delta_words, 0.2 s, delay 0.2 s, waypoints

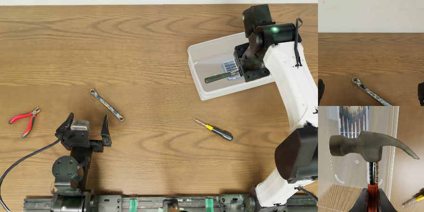R 257 728 367, 8 98 20, 29 17 -94, 9. L -199 742 219, 7 15 99, 100 1 -7, 94. Camera 904, 0 95 33, 100 0 0

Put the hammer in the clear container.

R right 12 down 31 away 55 cw 2 close 9 L right 0 tipaway 0
